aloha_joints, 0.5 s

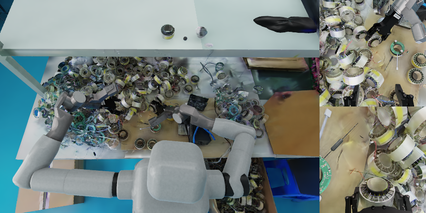R joints 62 32 -87 -98 -11 21 30, 466 68 77, 44 58 -68, 62 36 70, 67. L joints -72 85 66 -109 -46 35 -63, 397 252 243, 23 -61 -76, -94 -35 -1, 70. Camera -26 52 1165, 42 -2 -91, 0 -100 2
[-1.253, 1.489, 1.155, -1.904, -0.810, 0.611, -1.101, 1.00, 1.075, 0.560, -1.525, -1.706, -0.200, 0.371, 0.532, 0.95]

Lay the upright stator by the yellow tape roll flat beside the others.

[-1.253, 1.489, 1.155, -1.904, -0.810, 0.611, -1.101, 1.00, 0.925, 0.658, -1.450, -1.825, -0.139, 0.380, 0.315, 0.80]
